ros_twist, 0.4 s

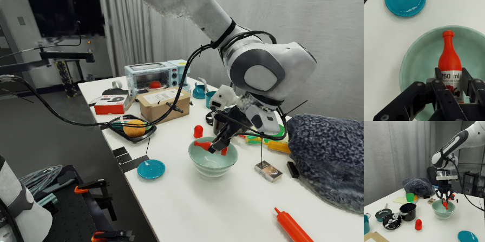R 545 -93 113, -28 41 -87, 84 54 -2, 29. Camera 212 -412 470, 47 72 -50, 84 -55 0

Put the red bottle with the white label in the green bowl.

twist: {linear: {x: 0.008, y: 0.000, z: -0.009}, angular: {x: 0.00, y: 0.01, z: -0.01}}
gripper: {position: 0.000}
